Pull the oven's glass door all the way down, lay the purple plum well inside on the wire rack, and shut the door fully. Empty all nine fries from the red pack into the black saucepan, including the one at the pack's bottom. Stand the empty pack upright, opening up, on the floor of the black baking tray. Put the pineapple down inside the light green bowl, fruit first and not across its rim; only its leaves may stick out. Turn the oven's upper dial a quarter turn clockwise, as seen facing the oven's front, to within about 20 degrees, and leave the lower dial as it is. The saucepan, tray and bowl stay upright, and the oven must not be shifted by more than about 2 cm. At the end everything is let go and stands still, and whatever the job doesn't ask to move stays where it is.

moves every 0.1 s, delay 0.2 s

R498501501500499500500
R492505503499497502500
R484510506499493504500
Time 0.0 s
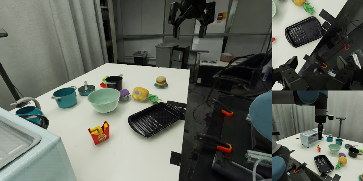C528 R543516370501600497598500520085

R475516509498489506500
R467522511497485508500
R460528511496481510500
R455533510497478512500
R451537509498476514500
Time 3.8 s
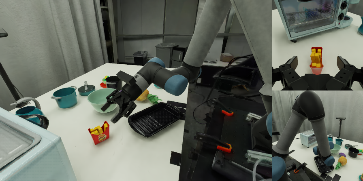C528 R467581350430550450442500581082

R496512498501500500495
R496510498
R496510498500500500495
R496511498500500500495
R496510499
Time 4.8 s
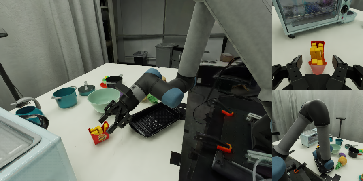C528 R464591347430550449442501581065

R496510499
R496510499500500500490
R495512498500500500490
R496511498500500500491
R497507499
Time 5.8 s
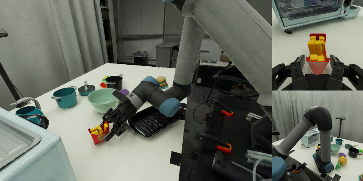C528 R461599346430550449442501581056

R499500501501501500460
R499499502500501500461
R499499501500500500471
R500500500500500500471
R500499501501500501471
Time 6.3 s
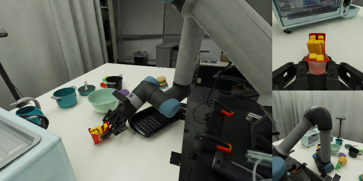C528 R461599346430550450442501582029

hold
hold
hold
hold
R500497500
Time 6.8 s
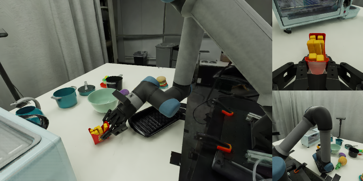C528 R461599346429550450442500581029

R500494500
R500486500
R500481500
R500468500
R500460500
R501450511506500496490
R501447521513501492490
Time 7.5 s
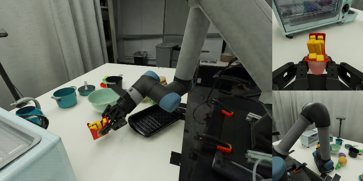C528 R461590346429550450442500581029

R502447534517500490490
R502452539517500490490
R503456545516498489490
R503458547516497488490
R502473532511498492490
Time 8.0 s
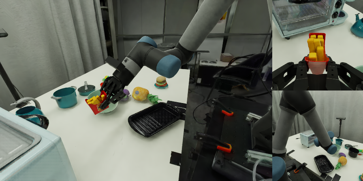C528 R462568358438568461441492581029

R501488514505499497490
hold
hold
hold
hold
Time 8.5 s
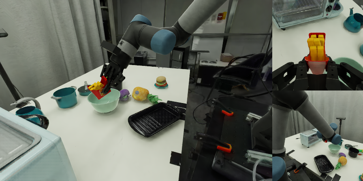C528 R463560368445577468439488578029

R498499504
R495500516502500499490
R491501532503499497490
R487503550505499495490
R485505564506498494490
R486507576507498493490
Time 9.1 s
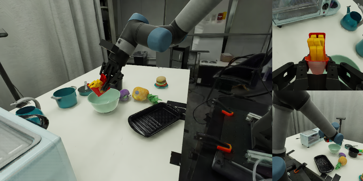C528 R461559375447579470438487577029

R489508585508497492490
R492508591508496490490
R497508594508495489490
R503508594507495489490
R509508592506495489490
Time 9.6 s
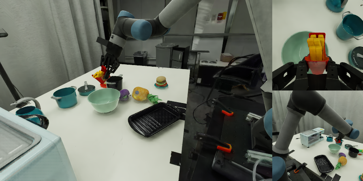C528 R455561412458588479433486573029

R515508587505494489490
R519508581504494488490
R523508573504494489490
R524507564503494490490
R524507553502494492490
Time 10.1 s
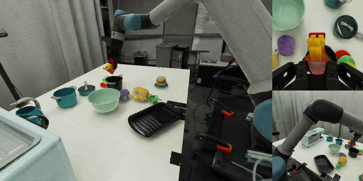C528 R461563453476596484425492565029

R521506542501495493490
R517506530500497494490
R511505518500498496490
R506505508
R502505502
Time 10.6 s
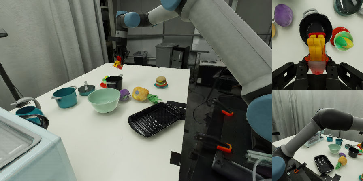C528 R470564474489598486419499559029

R501504500
R501504500
R501504500
R501504500
R501503500
hold
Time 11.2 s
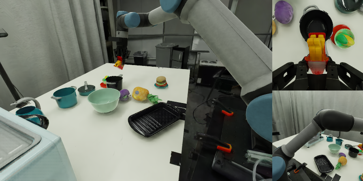C528 R471564475490599486419500559029

hold
R500503497505500496490
R500504494511500492490
R498503493515500489490
R496500494516500489490
R495499494516500489490
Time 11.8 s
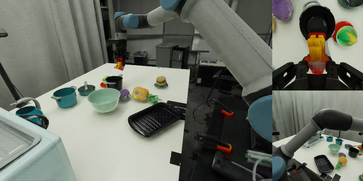C528 R471567474496600494419500559029

R495498494516500489490
R495498494516500490490
R494498494516500490490
R495498493516500490490
R494497494516500489490
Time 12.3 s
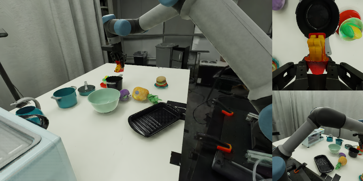C528 R470568472514597519419501559029

R495500493515500489490
R494501493515500489490
R495502492514500490490
R494501492514499490490
R494500492513499491490
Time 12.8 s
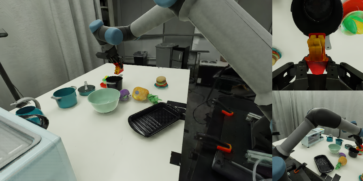C528 R468568470531586542419500559029

R494500492513500491490
R494501491513500491490
R494501491514500490490
R493501491514500490490
R493500491514500490490
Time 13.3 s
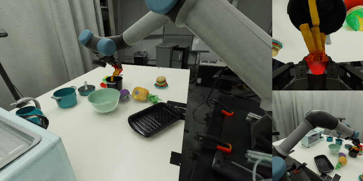C528 R467568467543569558419500559029

R493500491514500490490
R493499491515499490490
R492499491515500490490
R492499491515499490490
R494500494509500494490
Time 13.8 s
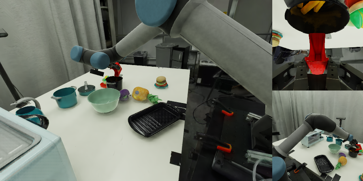C528 R464568464553546572419501559029

R497500496504499498490
R498500498
R498500498
R498498498
R498498498
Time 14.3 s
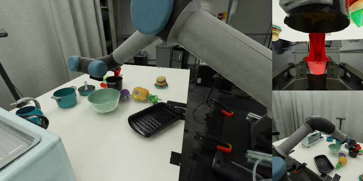C528 R463568462555534576419500559029

R498486499
R499473500
R499459500504503506490
R499453500508506512490
R499466500520513528490
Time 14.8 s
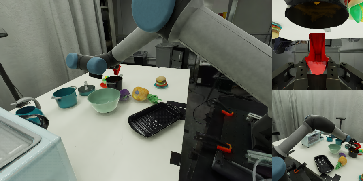C528 R463563462555534576419500559029

R500483500529518540490
R500496500536522549490
R500497500535521549490
R500496500535521549490
R500497499535521548490
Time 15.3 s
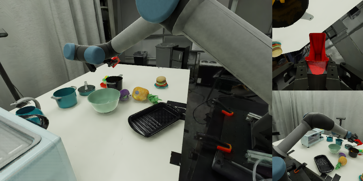C528 R463554462555534576451440563029

R500497499535522548490
R499497500535522549490
R499497500535522549490
R500498500534521549490
R500498500534521548490
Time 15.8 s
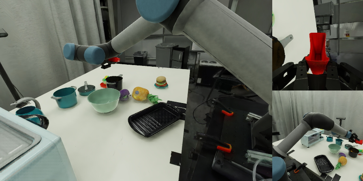C528 R463553462555534576532407518029

R500498500535521549490
R500497500535522549490
R500499500535522549490
R500498500521514530490
R500498500509506512490
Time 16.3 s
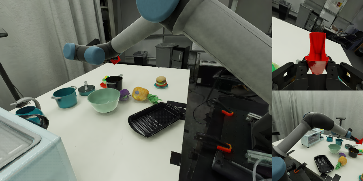C528 R463553462555534576582464456029

hold
hold
hold
hold
R500502496500500501490
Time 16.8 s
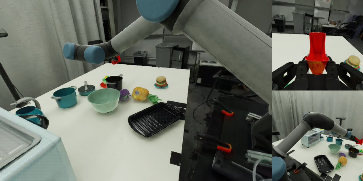C528 R463553462556534576583486446029

R504508485499500503490
R509517469498501505490
R517524451498503506490
R526530436497505508490
R537533423497506509490
R548534414497507509490
R559534408498509507490
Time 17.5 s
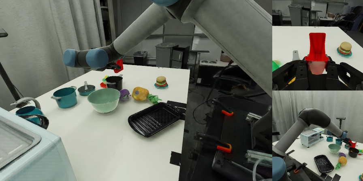C528 R470564443556541572581491443029

R569531406498511507490
R575527408499512506490
R578522414500512505490
R575517424501511503490
R568512437502509502490
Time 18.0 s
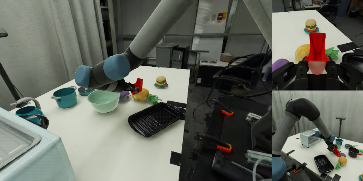C528 R499579401561550561572497431029

R554508452502507501490
R535504471501505500490
R515501487
R504499497
hold
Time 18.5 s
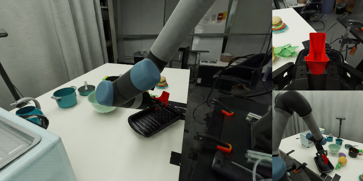C528 R524584377567550555563500422029

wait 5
R500506499
R500512499
R501512499
R501513500
R501515500
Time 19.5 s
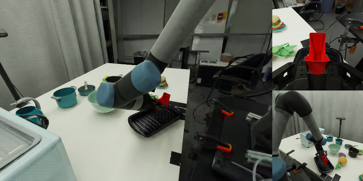C528 R525586377568550554563500422029

R501513500
R501513500
R501514500
R501513500
R501513500
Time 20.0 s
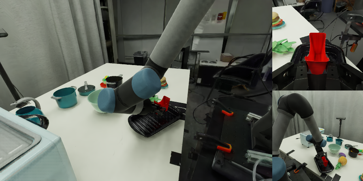C528 R525591377567550554563500422029

R501515500
R501513499
R501509500
R500507500
R500507500
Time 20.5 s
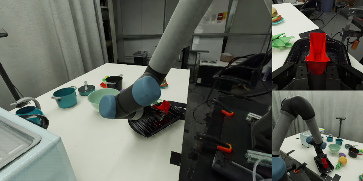C528 R525596376567550554563500422029

R500504500
R500502500500500500524
R500502500500500500524
R500502500500500500524
R501502500500500500517
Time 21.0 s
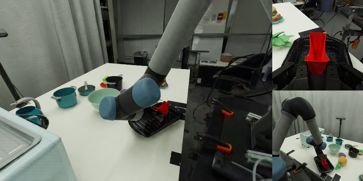C528 R525597376567550554563500422032

hold
hold
hold
hold
hold
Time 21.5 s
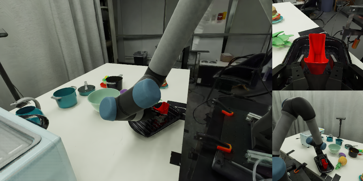C528 R525598376567550554563500422053

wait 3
R498487499
R496475497
R490458493
R486452489
R488445501499505505506
R494444515499511510506
R498446532498516514511
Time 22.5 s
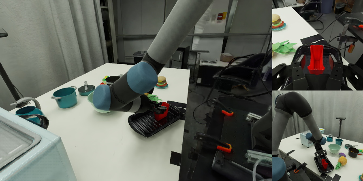C528 R522584374568550554562499422053

R498450539498516514506
R498469528499510509505
R498486512500504504500
R499498500
R499498500
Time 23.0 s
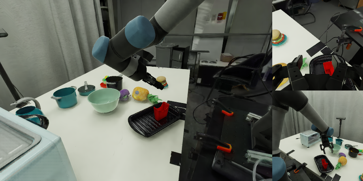C528 R521564386568562539546506411064

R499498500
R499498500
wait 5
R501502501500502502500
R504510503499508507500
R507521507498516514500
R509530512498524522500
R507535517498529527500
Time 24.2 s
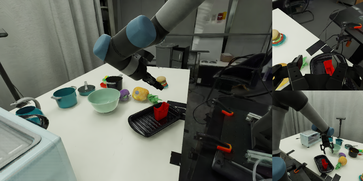C528 R521566387566567535540508409064

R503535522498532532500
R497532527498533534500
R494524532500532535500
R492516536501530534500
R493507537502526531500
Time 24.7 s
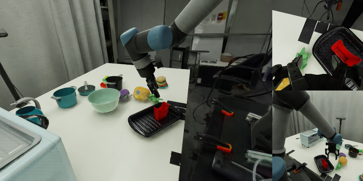C528 R522581396537593507488512401064

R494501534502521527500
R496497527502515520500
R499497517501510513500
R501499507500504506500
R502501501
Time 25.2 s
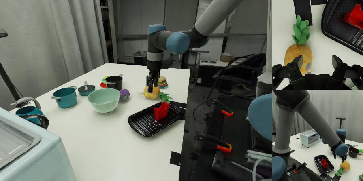C528 R519582411496600504451501413064

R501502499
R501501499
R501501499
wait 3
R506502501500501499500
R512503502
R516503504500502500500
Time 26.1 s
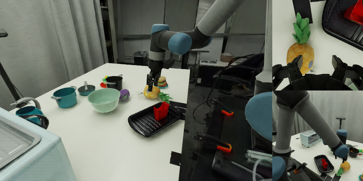C528 R519582412492600504449500414064

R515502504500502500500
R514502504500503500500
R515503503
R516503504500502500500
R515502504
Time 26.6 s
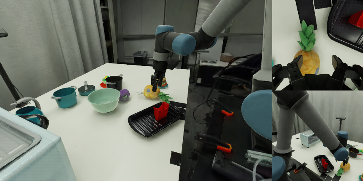C528 R526584414493600504447500415064

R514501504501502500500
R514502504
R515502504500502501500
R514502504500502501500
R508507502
